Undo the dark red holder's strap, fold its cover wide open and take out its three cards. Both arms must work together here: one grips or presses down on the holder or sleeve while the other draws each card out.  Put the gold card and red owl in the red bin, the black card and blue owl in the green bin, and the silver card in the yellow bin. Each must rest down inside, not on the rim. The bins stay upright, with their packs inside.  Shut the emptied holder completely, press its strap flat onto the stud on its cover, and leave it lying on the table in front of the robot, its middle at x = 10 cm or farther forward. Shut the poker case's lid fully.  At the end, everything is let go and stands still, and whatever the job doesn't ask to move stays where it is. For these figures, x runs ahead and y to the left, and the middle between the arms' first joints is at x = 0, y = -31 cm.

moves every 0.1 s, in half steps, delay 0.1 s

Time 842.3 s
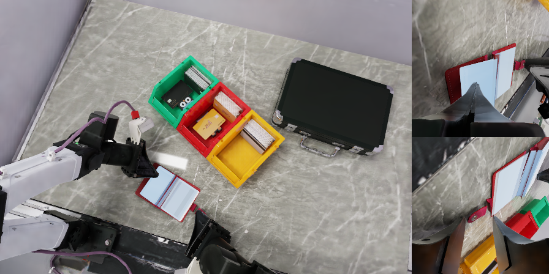C574 R497690246444573540439431540039 L469688276578562498557427461000

R479498513 L488518502501498510500
R484498509 L488518502501498510500
R483498507 L489518504501498510500
R485498507 L488518502501498510500
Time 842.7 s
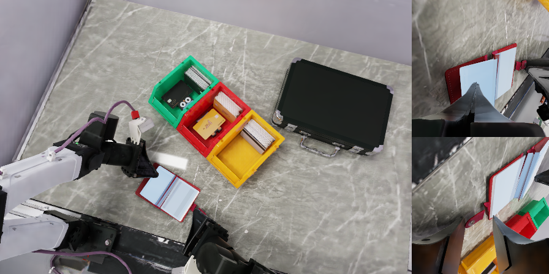C574 R495690246444573540439431540039 L469688276578562498557427461000

R491498505 L488518502501498510500
R497498503 L488518502501498510500
L488518502501498510500
L488518502501498510500
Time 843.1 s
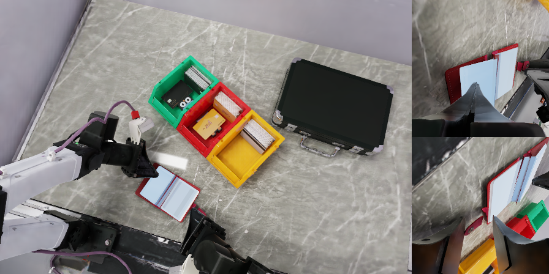C574 R494690247443573539439431540039 L469688276578562498557427461000

L488518502501498510500
L488518502501498510500
R501498502500500500460 L488518502501498510500
R500498500500500500460 L488518502501498510500
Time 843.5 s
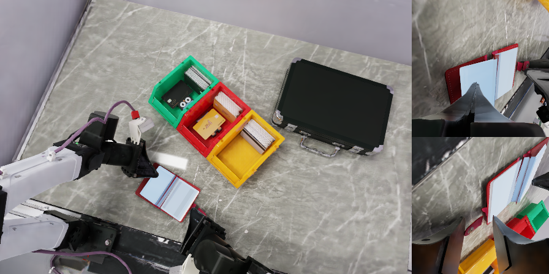C574 R494690247443573538439431540032 L469688276578562498557427461000

R499496502501502502475 L489516504501498510500
R503502497 L488518502501498510500
R503502497 L488518502501498510500
R503502497 L488516502501498510500
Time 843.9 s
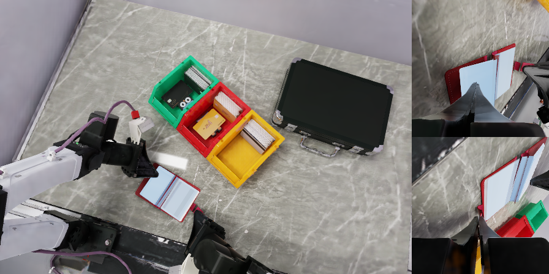C574 R493689247443572539439431539003 L469688276578562498557427461000

R503502497 L488516502501498510500
R503502497 L488516502500498508500
R503502497 L488516502500498508500
R503502497 L488516502500498508500
R501484498 L488516502501498510500
R499466498 L488516502501498510500
R494450502499502498497 L488516502501498510500
R489440505498500499497 L488516502500498508500
R482442510493500490497 L488516502500498508500
R477446513489500485497 L488516502500498508500
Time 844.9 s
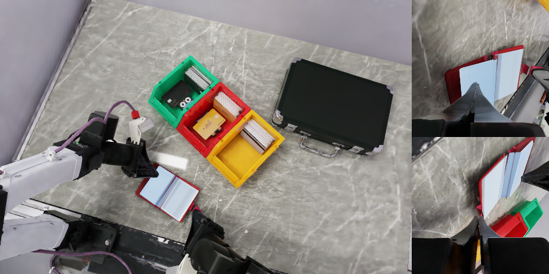C574 R492683248444574538438432540003 L469688276578562498557427461000

R472450517485500478497 L488516502501498510500
R469452520481500472497 L488516502501498510500
R472470517476500463497 L488516502501498510500
R486490509469500453497 L488516502500498508500
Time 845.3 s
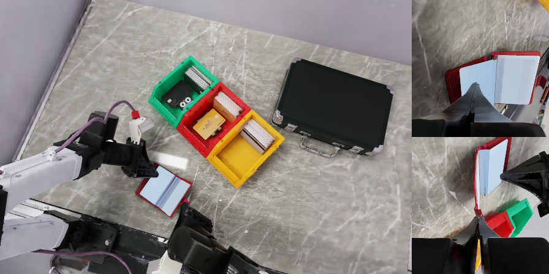C574 R486672252451580534433440544003 L469688276578562498557427461000

R486494509469500453497 L488516502500498508500
R485494511469500453497 L488516502500498508500
R483496512473500458514 L488516502501498510500
R481498512474500464505 L488516502501498510500
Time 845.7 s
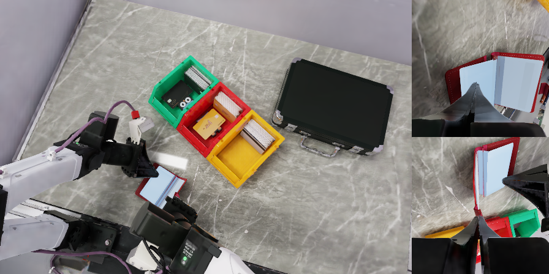C574 R480670256470593521422463551003 L469688276578562498557427461000

R479504513482500476514 L488516502501498510500
R490512507486500481507 L488516502500498508500
R495516504491500484512 L488516502500498508500
R488514508492498488505 L488516502500498508500
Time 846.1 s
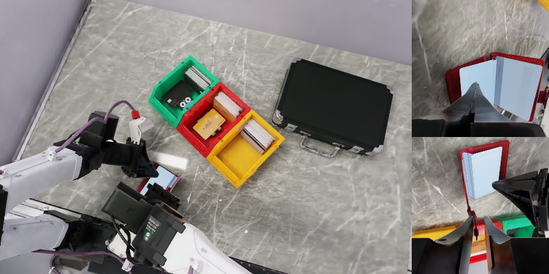C574 R474668260478596515420473553018 L469688276578562498557427461000

R479512515495498491500 L488516502501498510500
R476512518496498493500 L488516502501498510500
R476514518496500495500 L488516502501498510500
R476514518496500495500 L487516500501498510500
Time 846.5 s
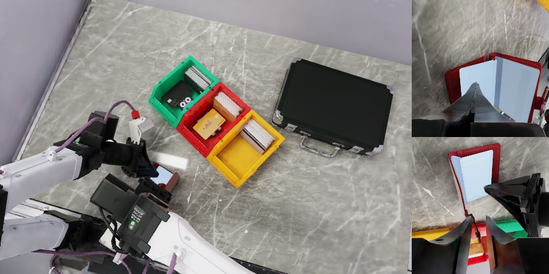C574 R469669263480597514419475554021 L469688276579562498556427461000

R486512510498500494500 L487516500501498510500
R496510501498498494500 L487516500499498511500
R507508496498498494500 L487516500499498511500
R509506495498498494500 L487516500499498511500
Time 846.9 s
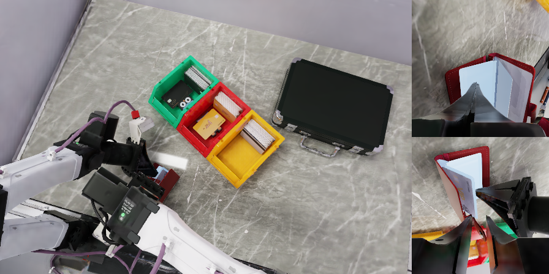C574 R465670266480597514419476554021 L469688276579562498556427461000

R524500484498498494500 L487516500499498511500
R542494473 L487516500499498511500
R559492461499500498500 L487516500499498511500
R567484454503500503500 L487516500499498511500
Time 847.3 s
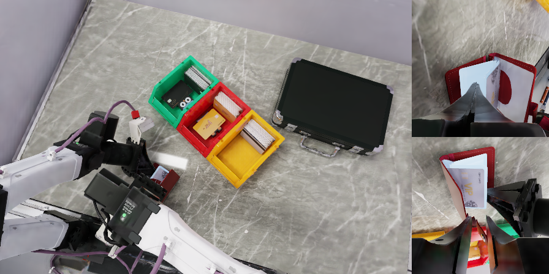C574 R468672264482598512419478554021 L469688276579562498556427461000

R564480455507500510500 L487516500499498511500
R553478463512500517500 L487516500499498511500
R546492465516500526500 L487516500501498510500
R542504468520500531500 L487514500501498510500
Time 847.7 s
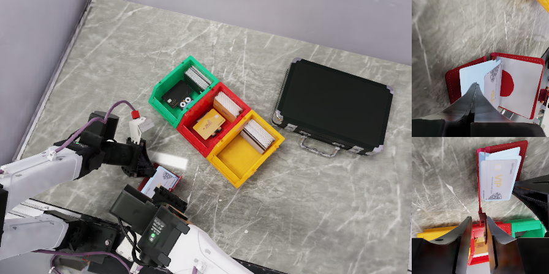C574 R479671257481597514419476553021 L469688276579562498556427461000

R537514470526500538500 L487514500501498510500
R528514475528500544500 L487514500501498510500
R517518480531500547500 L487514500501498510500
R510518486531502547500 L487516500501498510500
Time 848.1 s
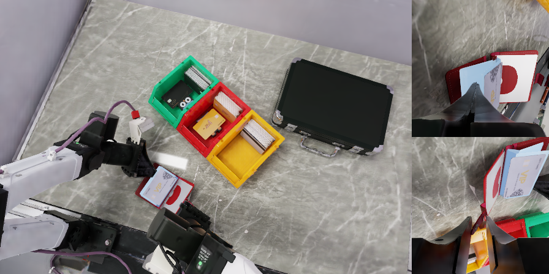C574 R490675251469593521422463551021 L469688276579562498556427461000

R505522490531502545500 L479504506499498511500
R505524488529502546500 L470494511501498510500
R505522490528502544518 L465480515501500516514
R507520489527504542518 L462466518504502520506
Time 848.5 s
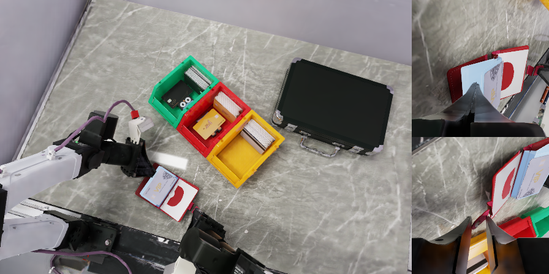C574 R496683247456585530429447545024 L468689276577563498558428462000

R507494488523504535512 L476450516510508524509
R510470486520504530500 L485440511512510526500
R496432499520504531492 L506440500511510522519
R485416511521506533492 L521448487506508521515
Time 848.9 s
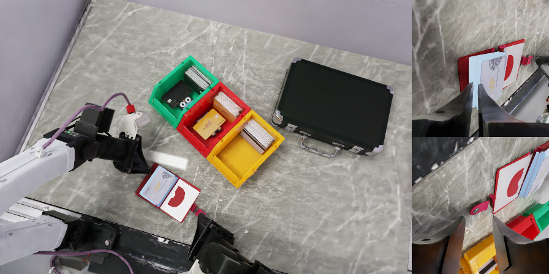C574 R499686244446576535435435540038 L464684278569573498566437459011

R462444526520506531488 L519462486502504514510
R445474540520506530494 L511470496502498508500
R430496551520506531491 L505474509502494501500
R418494559523506535495 L507472515503494497500
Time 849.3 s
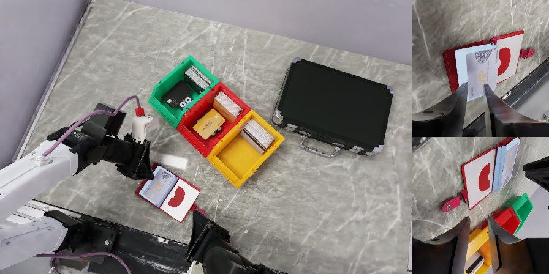C574 R494680246438567540443426536026 L466682275561579494569443455023

R428470551524506537500 L509470516505496494500
R424456553526504536500 L509470516506496494500
R427452554526504536500 L509472516506498494500
R430468553521504529500 L511498507503498495500
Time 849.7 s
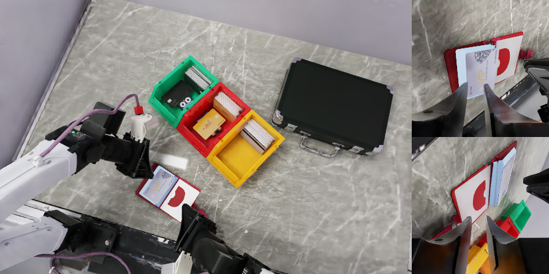C574 R485685251433560543449420532022 L466681276561579496570444455023

R441484545515506521500 L510522499
R461478535514506517500 L509528495
R475468527513506515500 L506540494
R489468518510506514500 L505548488
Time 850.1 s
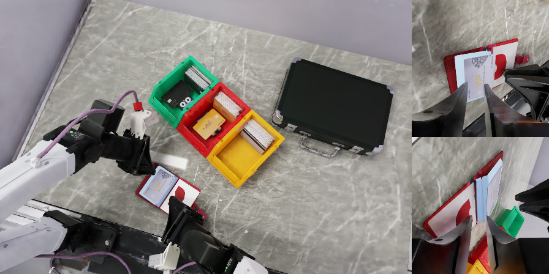C574 R478687256429555544453417529022 L467680278563578499569443455023

R494472514510506512500 L502546487
R494474514509506510500 L503544489
R496476514509506510500 L501538491
R497480511507504508500 L501536489
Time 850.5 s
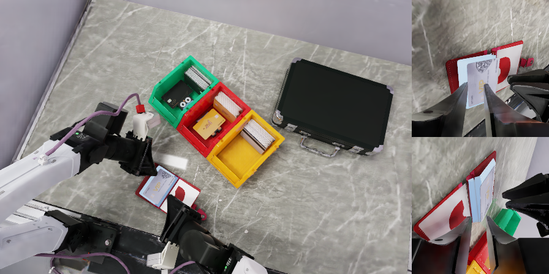C574 R477685257428553546455415528022 L468683277563578499569443456023

R499486509504504505500 L500538487
R499494504 L498538486
L498540486
L497540484
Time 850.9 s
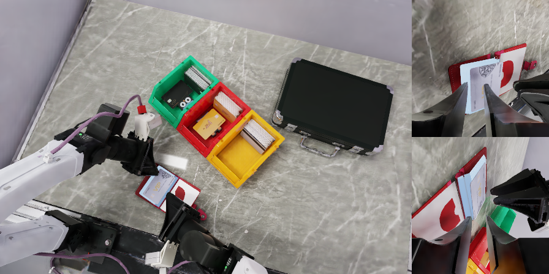C574 R476683258428549548458413526022 L468686278563578499569443456023

L498534486
L498528486
L498524486
L497522484
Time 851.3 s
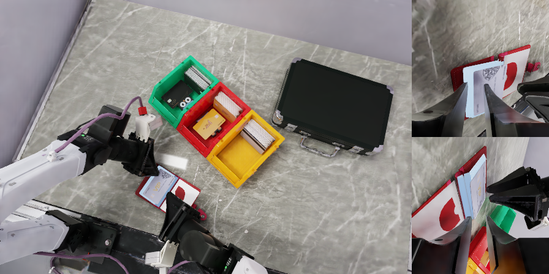C574 R476683258428549549458413526022 L468687278563577499569443455023

L497524482
L495524483
L495520485
L496514489
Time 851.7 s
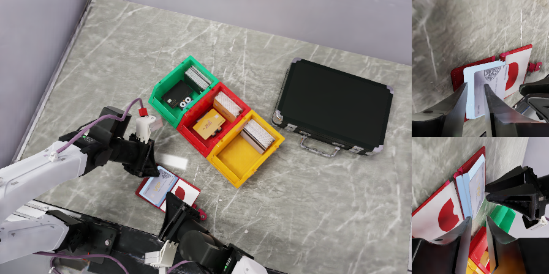C574 R476682258428549549459413526022 L468688277563577499569443455023

L496514489
L496514489
R496510501 L496514489
R494520506 L496514489
R490528509 L496514489
R490530509 L496514489
R490516509 L496514489
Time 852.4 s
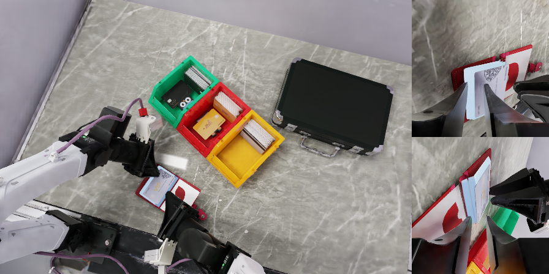C574 R476686259429551548457414528022 L468689277563577499569443455023

R486504509504498505500 L496514489
R482498510504498507500 L496514489
R484500509504498505500 L496512489
R486502509 L496514489
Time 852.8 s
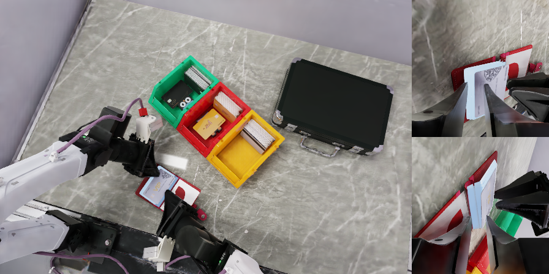C574 R474688260429551549457414528022 L468689277563577499569443455023

R486502510 L496514489
R486502509 L496514489
R491502505 L496512489
R494500502 L496512489
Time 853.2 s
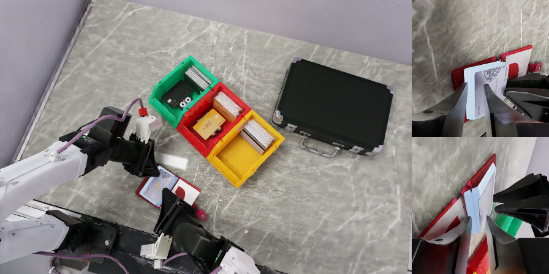C574 R473689261429551549458414528022 L468689277563577499569443455023

L496514489
R496498501 L496512489
R496498501 L496512489
L496514489
L496512489
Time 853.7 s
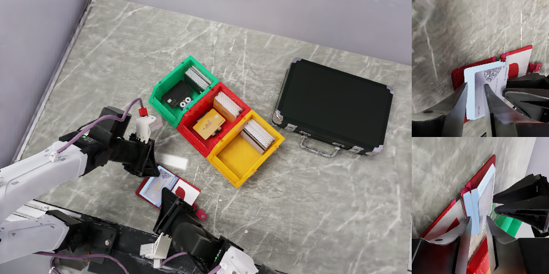C574 R472689262429550549458413528022 L468689277563577499569443455023

L496512487
L496512487
L496512489
L496512487
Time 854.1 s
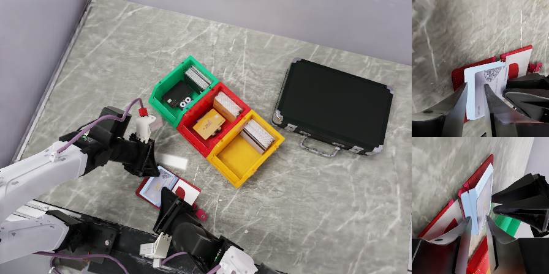C574 R472689262428549549459413527022 L468689277564577499569443455023

L496512487
L496514487
L496512487
R502502499500500500478 L496512487
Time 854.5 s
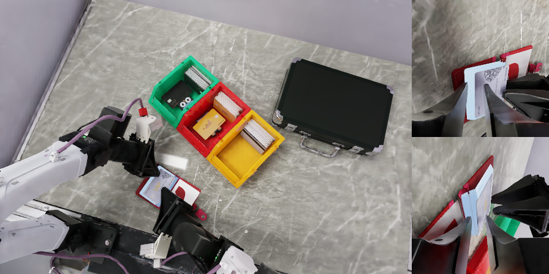C574 R472689262428549549459413527022 L468689278564577499569443455023

R502502499500500500478 L496512487
R502502499500500500487 L496512487
L496512487
L496512487
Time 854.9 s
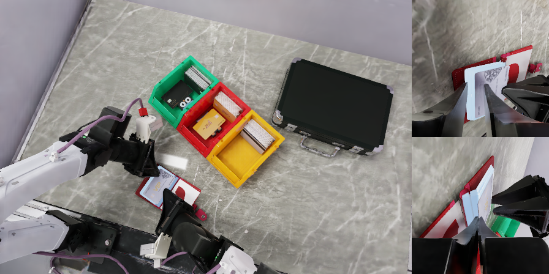C574 R472689262428549549459413527001 L468689278564577499569443455023

L496512487
L496512487
L496512487
R510498493 L496512487
R519494488 L496512487
R526492482 L496512487
R533490477 L496512487
R540486473 L494512487
R547484469 L494512487
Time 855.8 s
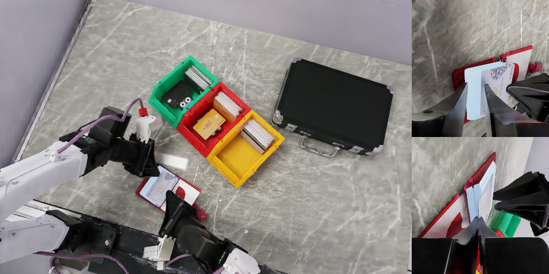C574 R475688260428549549459413526001 L468689278564577499569443455023

R548482466 L496512487
R544480468 L496512487
R537480472 L494512487
R525484480 L494512487
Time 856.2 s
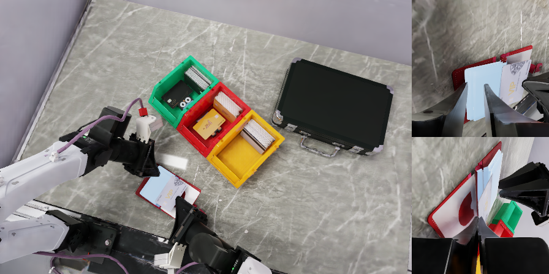C574 R481687256428549549458413527001 L468689278564577499569443455023

R527472479 L494512487
R530462476 L494512487
R527468479 L494512487
R520486483 L494512487
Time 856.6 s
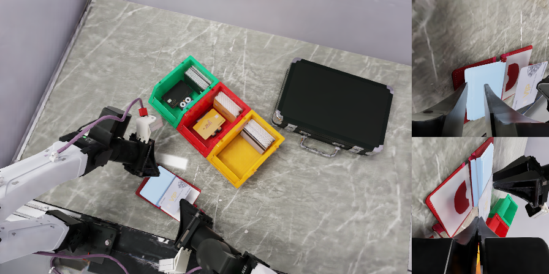C574 R484681255427546550461411525001 L468689278564577499569443455023

R517514486493502492499 L494512487
R519528486492502488499 L494512487
R517524486493502490499 L496512487
R515520487493502492499 L494512487
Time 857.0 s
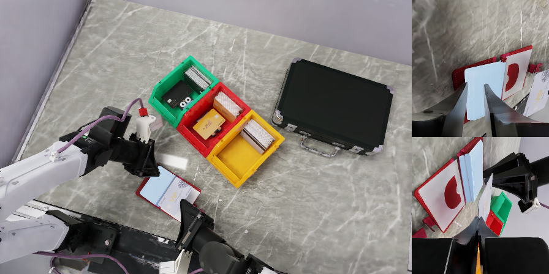C574 R485678254426546550461411524001 L468689278564577499569443455023

R513516488496502493499 L494512487
R508508491 L494512487
R503498497 L494512487
R501494502 L494512487
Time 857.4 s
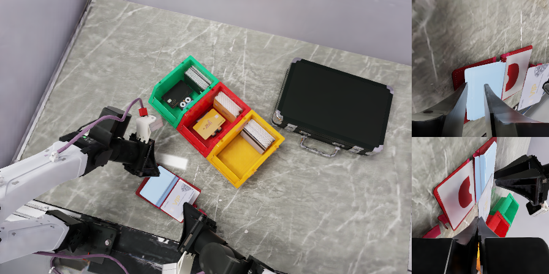C574 R486682252428550548457414527001 L469689278564577499569443455023

R501494504 L494512487
R501496502 L494512487
L494512487
L494512487
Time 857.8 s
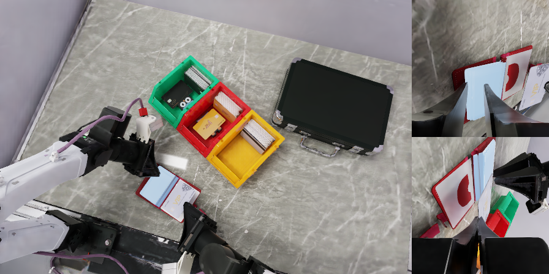C574 R487681253429550549458413527001 L469689278564577499569443455023

L494512487
R498452501 L494488487
R498408501 L494466487
R508386512492512500499 L469446495508496506476
R513392527483524499499 L447428506521490508476
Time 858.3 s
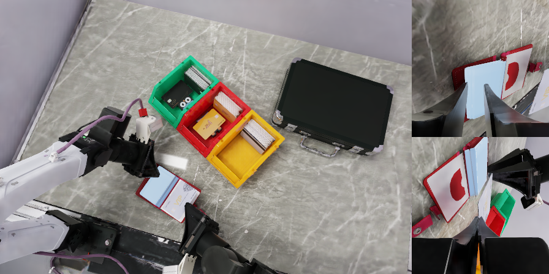C574 R487673252428548550460412526001 L468688276563578498569443456019

R526448538471534488499 L458434519526490504486
R545500538462542478499 L468460518518494505500
R556526539459546477499 L481490506506500506500
R557520543461548481499 L486500502502500506500
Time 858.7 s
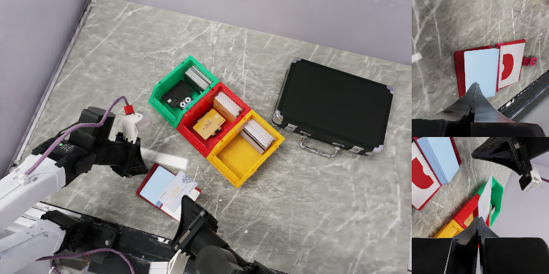C574 R488659256434551555466414538001 L464680277562578508571447454000

R551510545464550486499 L490494507
R548504548465550488499 L492494509
R547504544465550488499 L494492508
R549504544465550488499 L498492507
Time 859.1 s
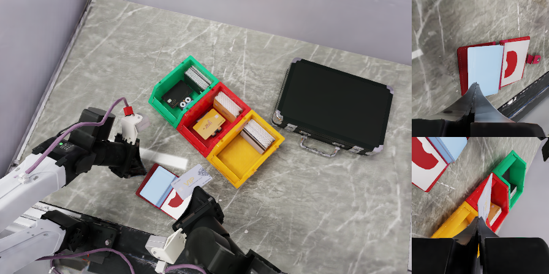C574 R495659262449563559472424558001 L462681277561579507573448454000

R550504541465550488499 L500490508
R552504540465550488499 L502490508
R552504539465550488499 L502490508
R552502539465548488499 L504492507
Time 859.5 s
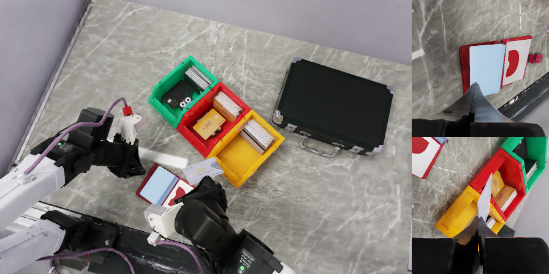C574 R500658268465573558486434574001 L462681277560579508573449454000

R553502536471550488499 L504494505
R555502535478554488499 L503496503
R554502534483556486499
R555498535487558485499
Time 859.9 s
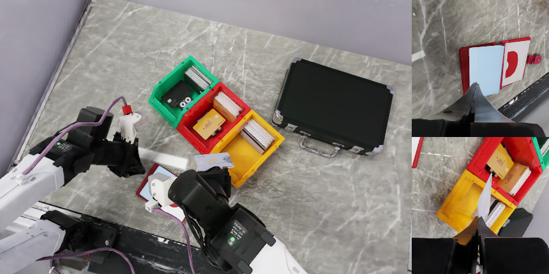C574 R506657274481581555502444583001 L462680277561579509573449453000

R556494539489558485499
R558492539489558485499
R560492538489558485499
R560494538489560485499
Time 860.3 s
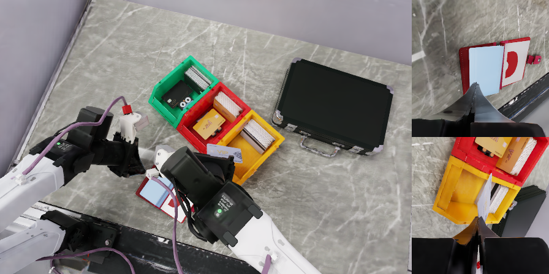C574 R511655280498584554522447582001 L462680277561579509573449453000

R561494536489560485499
R562494533488558483499
R563498529488558483499
R565502526488558483499
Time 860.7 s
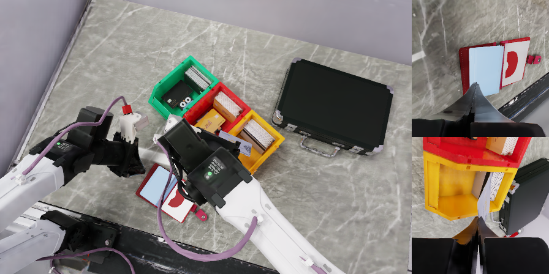C574 R516654287515586550541449575001 L462680277561579509573449453000

R564526524488556483499
R563548520486554481499
R552570511488538483499
R539582503491526486499
